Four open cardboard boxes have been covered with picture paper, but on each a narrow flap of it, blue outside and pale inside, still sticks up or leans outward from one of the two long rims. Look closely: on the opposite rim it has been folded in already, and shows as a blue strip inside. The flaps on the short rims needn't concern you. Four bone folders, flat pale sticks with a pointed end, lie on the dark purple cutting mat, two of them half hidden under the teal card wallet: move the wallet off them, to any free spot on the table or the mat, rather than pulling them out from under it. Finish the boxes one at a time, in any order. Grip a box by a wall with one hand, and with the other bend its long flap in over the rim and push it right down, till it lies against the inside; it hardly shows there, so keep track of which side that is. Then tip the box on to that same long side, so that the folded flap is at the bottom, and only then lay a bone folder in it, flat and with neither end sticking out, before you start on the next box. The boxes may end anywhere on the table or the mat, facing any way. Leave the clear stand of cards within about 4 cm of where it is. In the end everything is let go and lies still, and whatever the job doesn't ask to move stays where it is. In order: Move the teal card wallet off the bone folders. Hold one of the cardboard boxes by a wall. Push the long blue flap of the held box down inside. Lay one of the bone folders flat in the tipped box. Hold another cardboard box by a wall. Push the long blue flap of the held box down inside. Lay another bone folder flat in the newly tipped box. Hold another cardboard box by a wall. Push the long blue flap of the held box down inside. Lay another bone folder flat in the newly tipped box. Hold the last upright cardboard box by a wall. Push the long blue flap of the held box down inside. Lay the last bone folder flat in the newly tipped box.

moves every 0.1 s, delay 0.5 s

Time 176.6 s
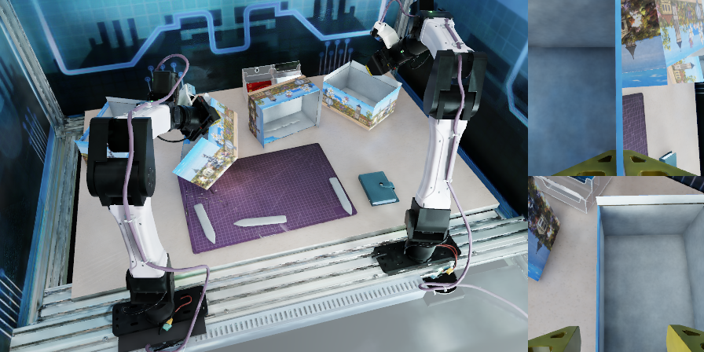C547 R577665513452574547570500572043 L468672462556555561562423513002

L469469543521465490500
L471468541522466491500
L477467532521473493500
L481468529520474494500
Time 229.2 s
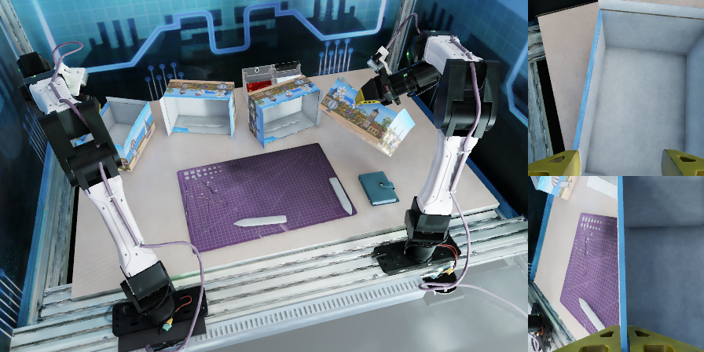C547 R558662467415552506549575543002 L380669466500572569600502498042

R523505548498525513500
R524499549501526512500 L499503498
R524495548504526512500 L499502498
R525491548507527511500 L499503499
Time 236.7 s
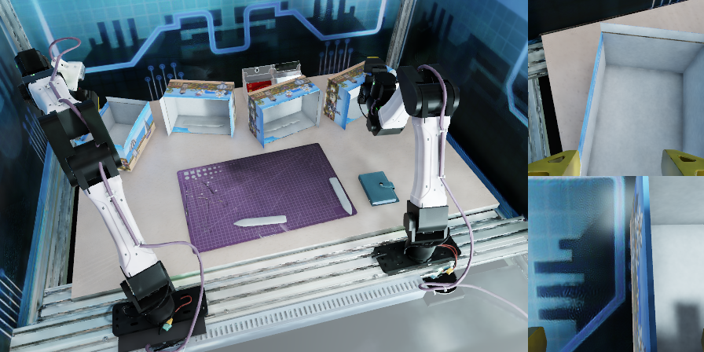C547 R578677527500498600501600502079 L380666469501568573600501498042

R523502466
R530486463
R525470469506500500500
R514468466505495496500
R506475461501490492500
R502483467500490492500
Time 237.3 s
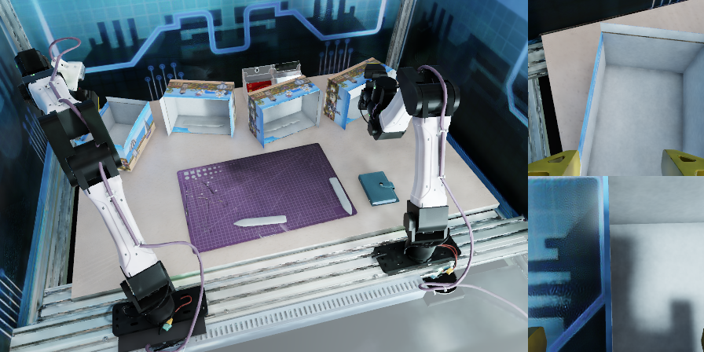C547 R580683524500504600502600496079 L380666469501568573600501498042

R494491471496488488500
R485502472491485485500
R480510467487482482494
R481511465486481480494
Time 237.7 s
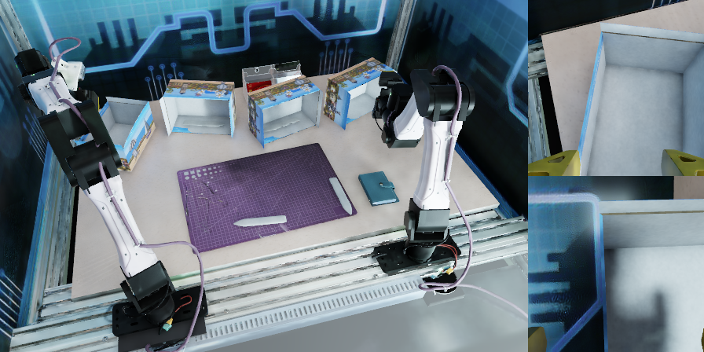C547 R588682513500506600502600494079 L380666469501568573600501498042

R481515464485481480494
R480520462483481479500
R480523460482481479500
R481525459481481479500
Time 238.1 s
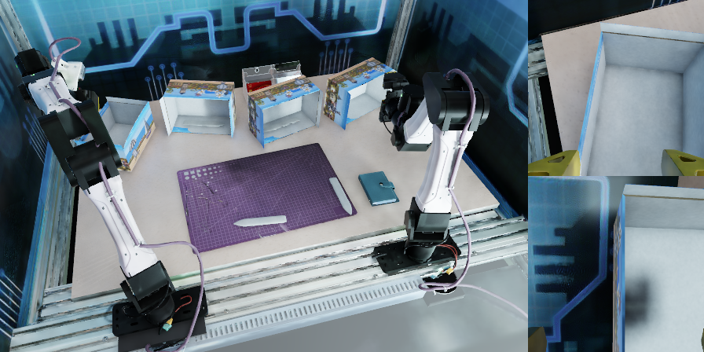C547 R587678504490508599511599493077 L380666469501568573600501498042

R480526458481480480495
R480528457480480480495
R479526457481480480495
R479520458482479480500
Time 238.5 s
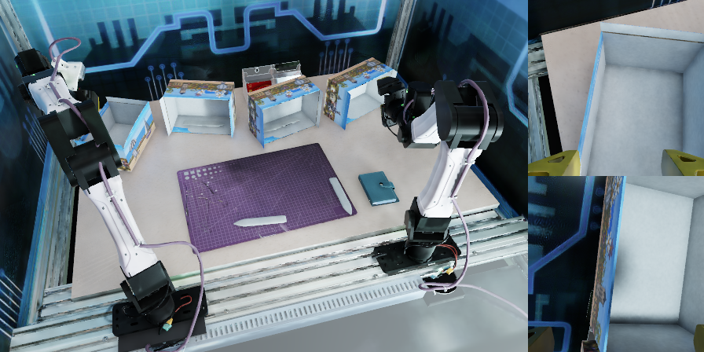C547 R582677496476521595530594487071 L380666469501568573600501498042

R477513459484478480500
R478509460485478481500
R479510458485479481494
R480512457484479481494
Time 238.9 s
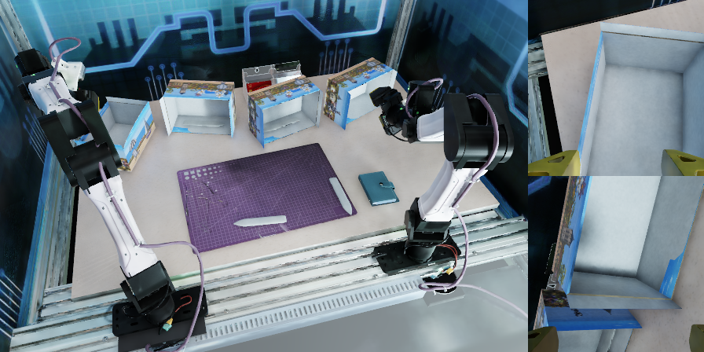C547 R578682485468540586549584479066 L380666469501568573600501498042

R482512456484480480495
R486511456485481479500
R489510456485482479500
R492510456485482478500
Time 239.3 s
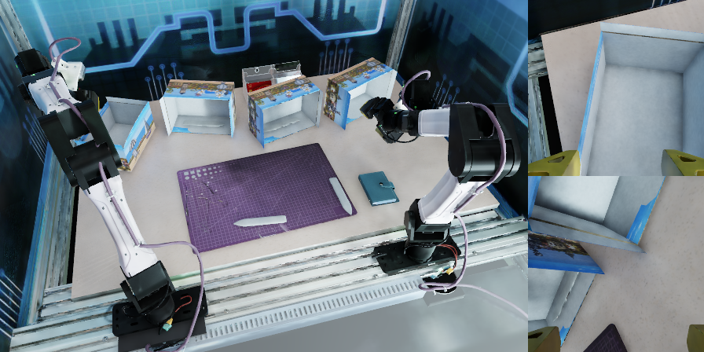C547 R572686476462558572567571478063 L380666469501568573600501498042

R493509457485483478494
R494509457485483478494
R495511456484483477495
R497513456484483477500
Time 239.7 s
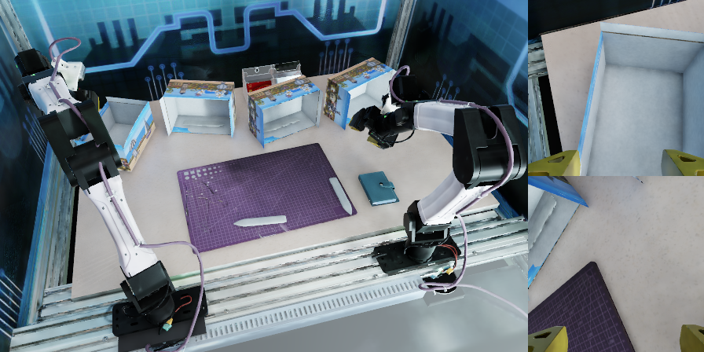C547 R564689465459573554581557485057 L380666469501568573600501498042

R498514455483483476500
R500513455483483476500
R505508466487489481500
R508507468489490482494
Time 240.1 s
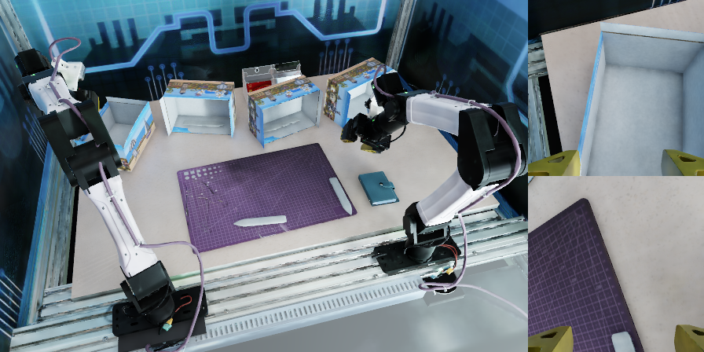C547 R558690455463585538591541495051 L380666469501568573600501498042

R509506470489490482494
R506505470489489482500
R508503477491492486500
R511502478492493487500
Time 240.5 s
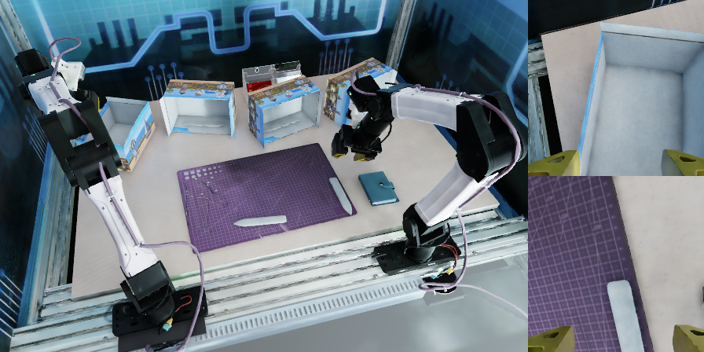C547 R552693445473594521596526508050 L380666469501568573600501498042

R512501479493494487500
R509501479493493487500
R509501480493493487500
R511501481493494488500
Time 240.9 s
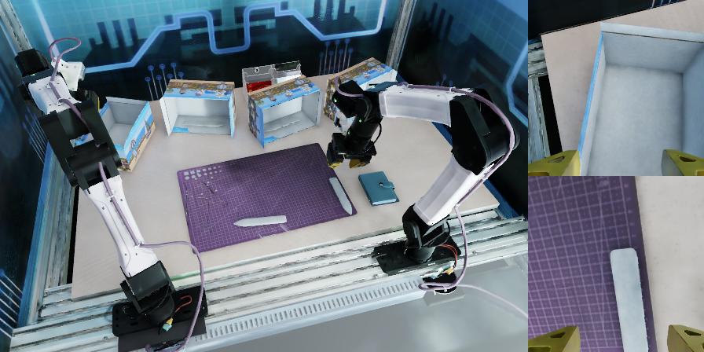C547 R550695439482598512597516516044 L380666469501568573600501498042

R511500481493494488500
R512500481493495488500
R512499484495496489500
R514498487496497490500
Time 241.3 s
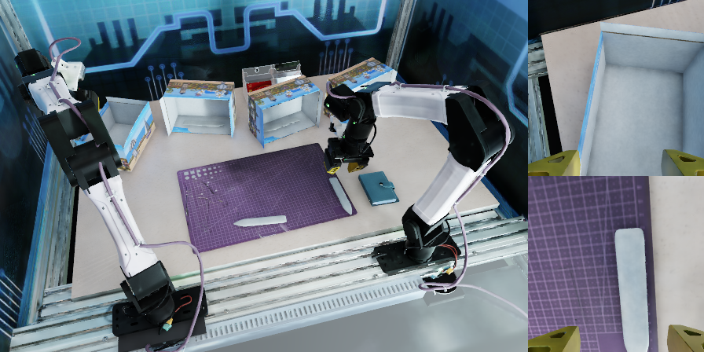C547 R549696436487599507597511521044 L380666469501568573600501498042

R515498489496498491500
R515498490496498492500
R514498490496498492500
R514498490496499492500
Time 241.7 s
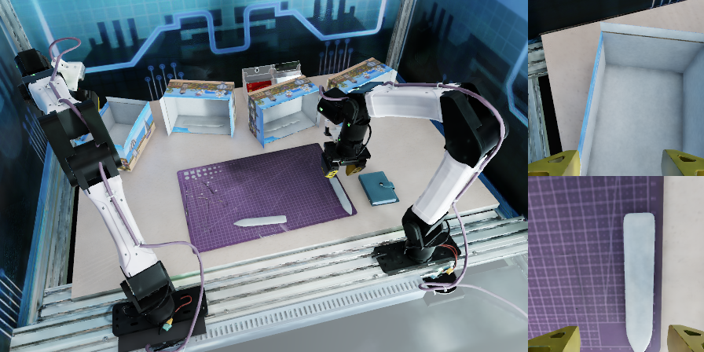C547 R548697433491600503597508525044 L380666469501568573600501498042

R513498490497499493500
R511499491497499494500
R508500492497499496500
R505499495498499497500
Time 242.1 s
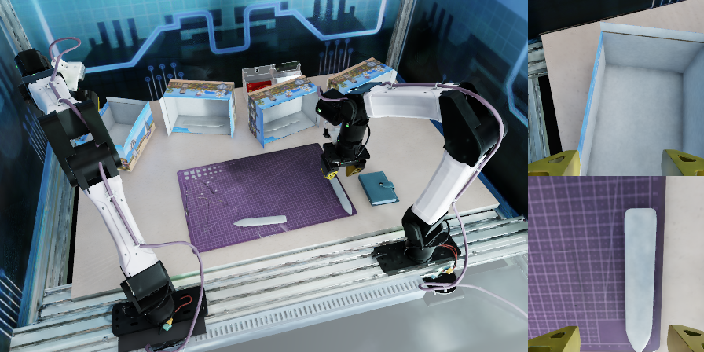C547 R548697433492600503596507525044 L380666469501568573600501498042

R502499498
hold
hold
hold
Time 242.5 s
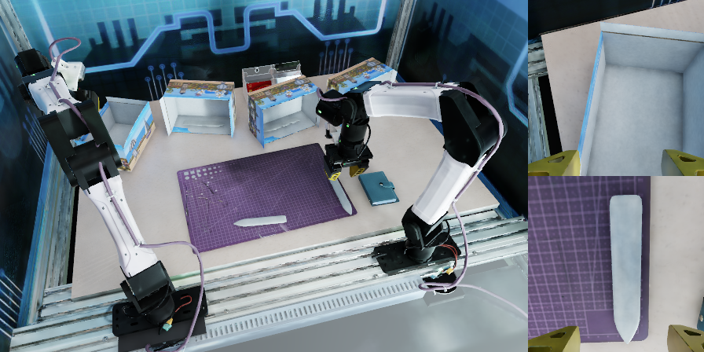C547 R550696431497600501597502526044 L380666469501568573600501498042

hold
R500515495500500501494
R500529490500500501494
R501540487500500501494
